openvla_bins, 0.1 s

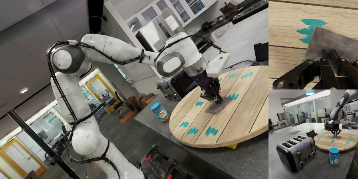R 375 47 619, 63 75 19, -63 64 -44, 15. Camera 432, -62 -77 -15

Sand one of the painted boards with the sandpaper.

126 131 125 129 130 129 42
